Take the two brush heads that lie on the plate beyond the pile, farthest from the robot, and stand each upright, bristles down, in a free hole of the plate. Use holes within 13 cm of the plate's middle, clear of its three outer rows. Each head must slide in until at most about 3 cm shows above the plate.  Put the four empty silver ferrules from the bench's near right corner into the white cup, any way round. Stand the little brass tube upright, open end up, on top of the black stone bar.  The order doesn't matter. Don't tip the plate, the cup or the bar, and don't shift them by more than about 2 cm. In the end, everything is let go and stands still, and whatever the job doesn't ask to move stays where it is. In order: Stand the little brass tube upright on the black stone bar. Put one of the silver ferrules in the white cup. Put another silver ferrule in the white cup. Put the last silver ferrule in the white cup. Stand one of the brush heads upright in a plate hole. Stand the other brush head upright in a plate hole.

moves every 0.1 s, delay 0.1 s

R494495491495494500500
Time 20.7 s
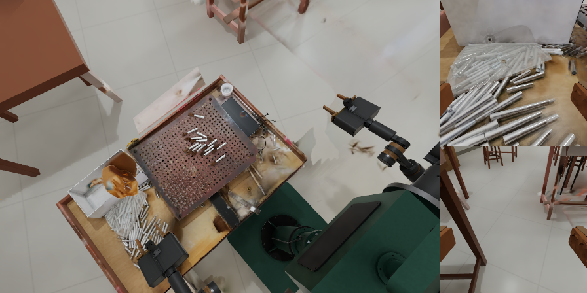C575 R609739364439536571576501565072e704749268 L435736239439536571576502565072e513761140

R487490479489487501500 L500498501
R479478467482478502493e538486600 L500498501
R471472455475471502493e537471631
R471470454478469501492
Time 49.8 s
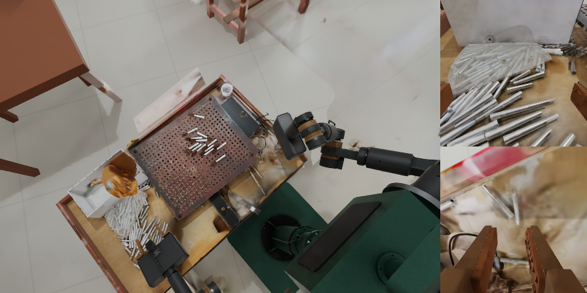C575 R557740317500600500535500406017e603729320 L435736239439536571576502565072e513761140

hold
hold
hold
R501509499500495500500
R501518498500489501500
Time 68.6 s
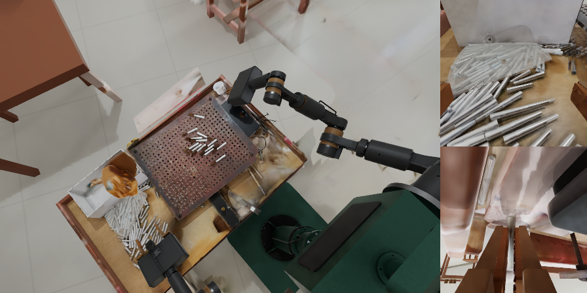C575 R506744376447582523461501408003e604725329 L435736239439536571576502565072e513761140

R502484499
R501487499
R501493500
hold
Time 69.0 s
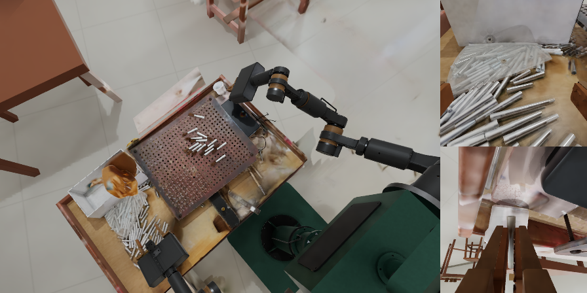C575 R507738376447582523461501408003e603723330 L435736239439536571576502565072e513761140

hold
hold
R499497500504493498500
R498494501509487496500
R497489503517477493500
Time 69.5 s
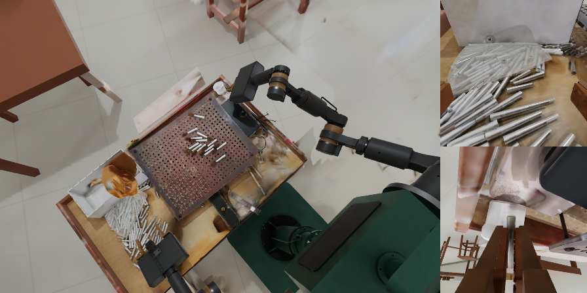C575 R507736376447582523468505406003e603722332 L435736239439536571576502565072e513761140

R496485503524468490500
R495487505525467490500
R495492504525466489500
R496495505525466488500e499492506
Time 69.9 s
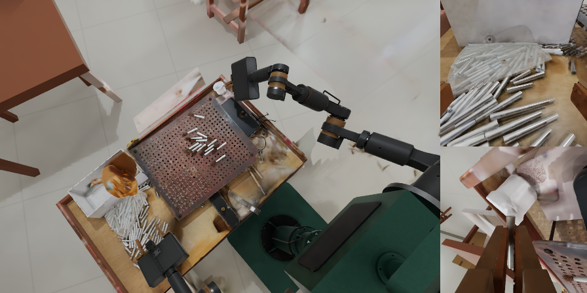C575 R505731377447581526518540410003e603717337 L435736239439536571576502565072e513761140

R495496505525467488500e498493504
R494498503525467488500
R494499504525467488500
R494500506525467487500
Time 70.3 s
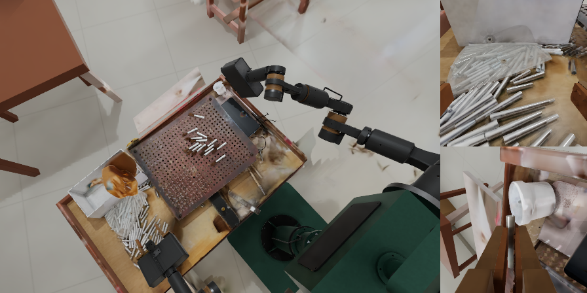C575 R502730378447580530566560455003e604714340 L435736239439536571576502565072e513761140

R494501506525467487500
R494503505525467486500e498496500
R494504505525467485500e495497497
R491505503524468485500
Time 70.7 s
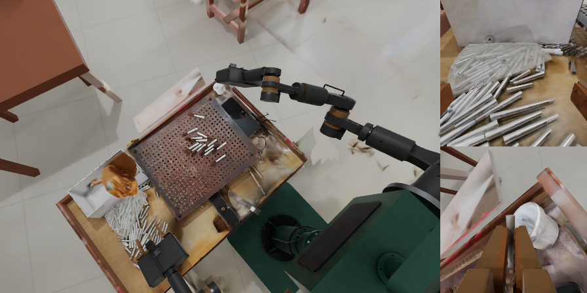C575 R500731381448579534586548520003e605710343 L435736239439536571576502565072e513761140

R492506505524468485500
R493506505523470486500
R494505506521473488500e498500498
R496504504514481492500e497504494
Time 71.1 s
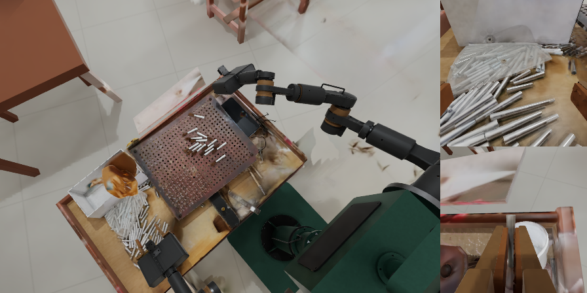C575 R496733383448577537570513571003e604707344 L435736239439536571576502565072e513761140

R497503501507490495500
R499502500504495497500
hold
hold
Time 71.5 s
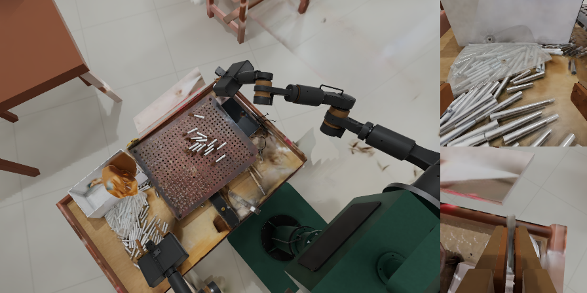C575 R495734383448577538559500581003e603708343 L435736239439536571576502565072e513761140

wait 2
R498507501
R497514502
R501515499
R505513496
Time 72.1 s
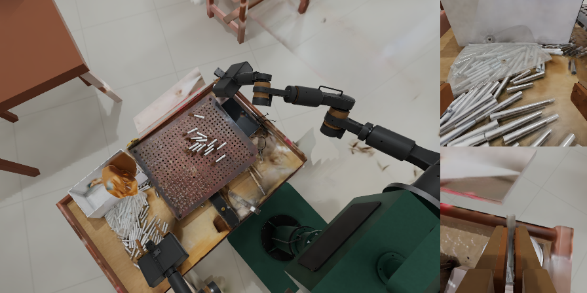C575 R495737384448576538559500581003e604709343 L435736239439536571576502565072e513761140

R504507497500500500514e502512493
R502502500500500500508e498508493
R499501498
hold
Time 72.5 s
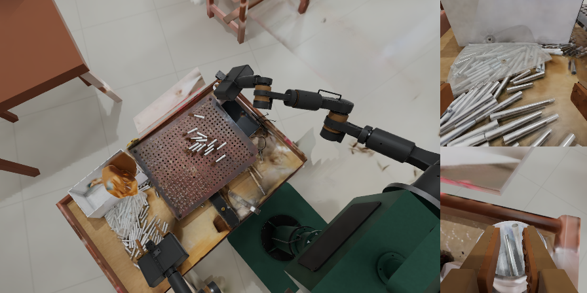C575 R496740383448576538558500581012e604713341 L435736239439536571576502565072e513761140

hold
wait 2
R498497501
R496493503
R497494502500500500525
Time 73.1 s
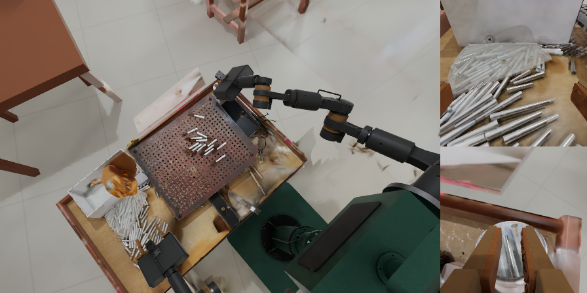C575 R495739384448577538559499581012e603712341 L435736239439536571576502565072e513761140

R499498500500500500525
R500500500496500495538
R501500500491500489527
R500498500495500493515
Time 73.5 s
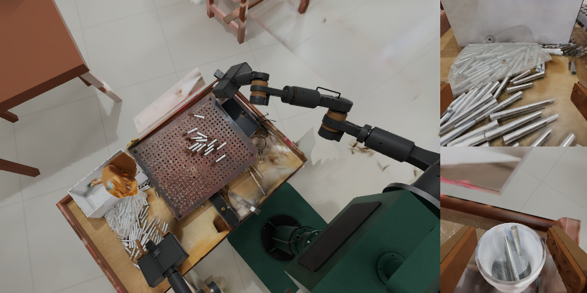C575 R495739384453581534558500581049e601708340 L435736239439536571576502565072e513761140

R499498500
hold
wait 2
R501505498
R503510497
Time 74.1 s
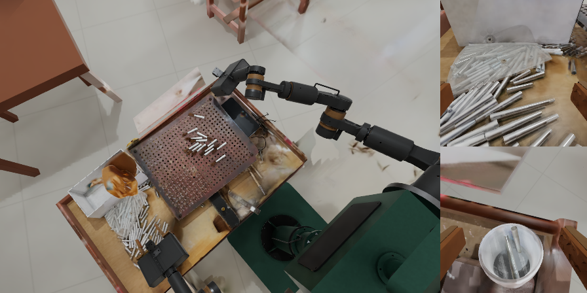C575 R495739383456584532558500581059e598703340 L435736239439536571576502565072e513761140

R504512497
R503512498
R502507499
hold
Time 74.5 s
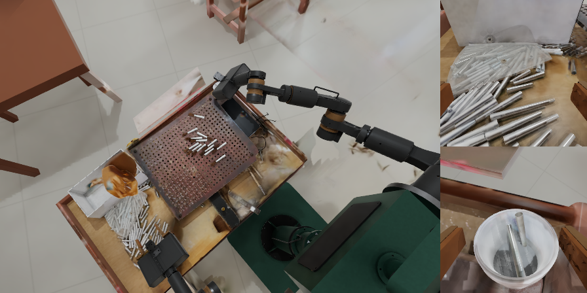C575 R496743382456584531558500581059e599707339 L435736239439536571576502565072e513761140

hold
hold
R500500500500501500495
R500500500500501500495
R500500500500500500493
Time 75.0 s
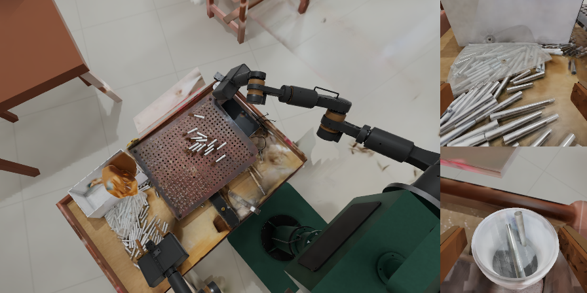C575 R496743382456584532559500581056e599707339 L435736239439536571576502565072e513761140

R500500500500500500493
R500500500500500500493
R500500500500500500493
R500500500500500500493
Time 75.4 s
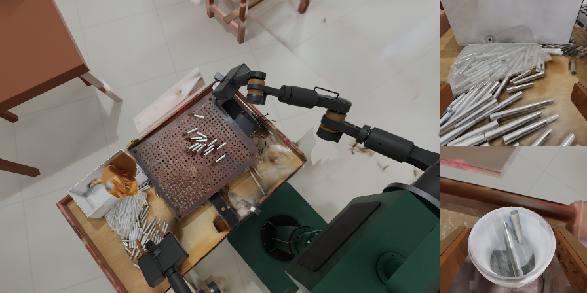C575 R496743382456584532559500581046e599707339 L435736239439536571576502565072e513761140

R500500500500500500493
R500500500500500500495
R500497499502500503494
R501495499504500506490
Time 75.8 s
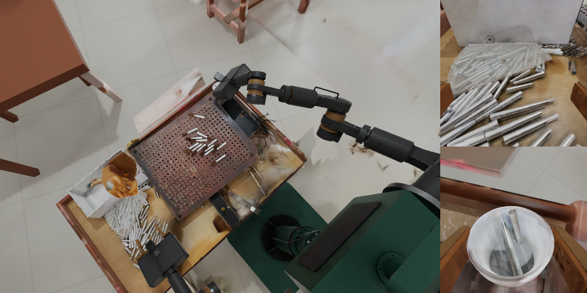C575 R496743382455583532559500581045e600708339 L435736239439536571576502565072e513761140

R503495499506500510504
R504494498508500513500
R506498496509500514500
R506499496509500514500e528539490
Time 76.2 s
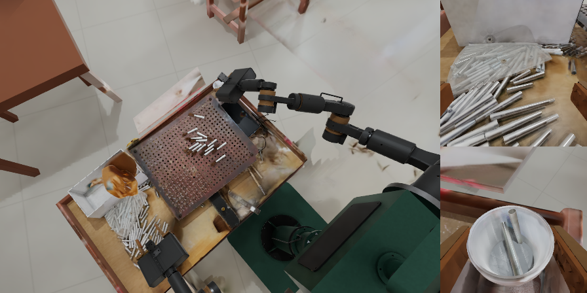C575 R497739382442570541559501581045e609719340 L435736239439536571576502565072e513761140

R507501495508500512500e526535487
R508502494507500512500
R511503493507500511500
R515505491506500509500
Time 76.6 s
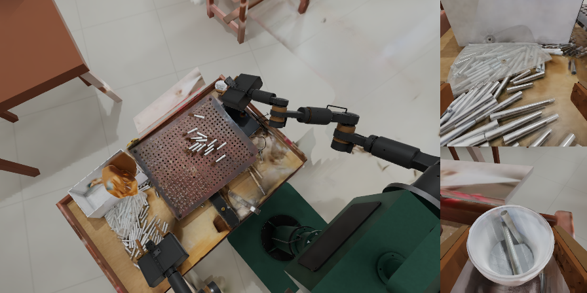C575 R500738380430551550559502581045e621733336 L435736239439536571576502565072e513761140

R512504492504499506500
R508504494502500504500
R504502497
R501501499
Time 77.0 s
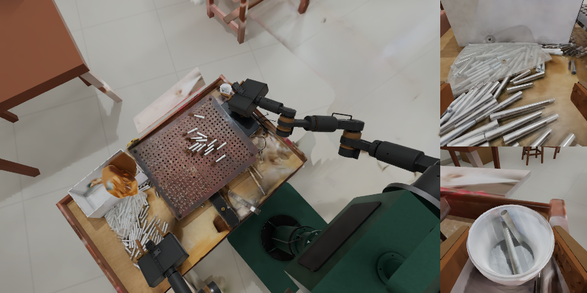C575 R504740377426542552559503581045e629741333 L435736239439536571576502565072e513761140

hold
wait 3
R500502500
R500503500
R500504500
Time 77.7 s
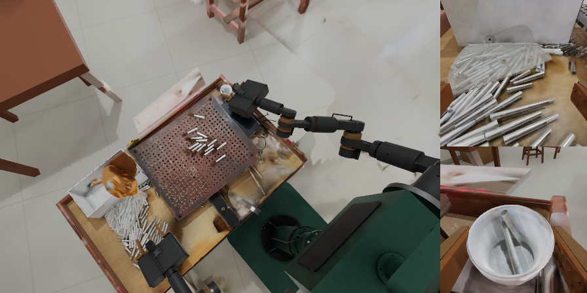C575 R504740377425541552558503581045e629741332 L435736239439536571576502565072e513761140

R500502500
R500502500
R500503500
R500503500
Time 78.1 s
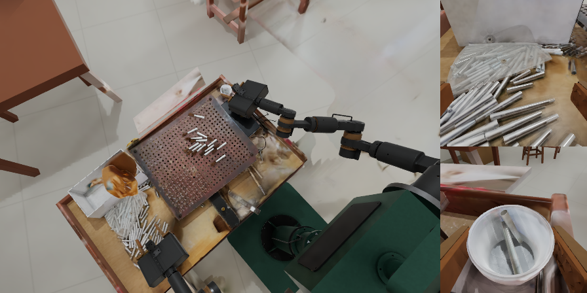C575 R504741377425541552558503581045e629741332 L435736239439536571576502565072e513761140

hold
hold
hold
hold
R500500500500500500514
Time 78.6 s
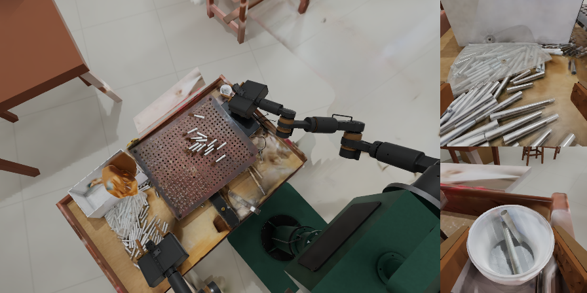C575 R504741377425541552558503581045e629742332 L435736239439536571576502565072e513761140

R500500500500500500514
R500500500500500500507
hold
hold
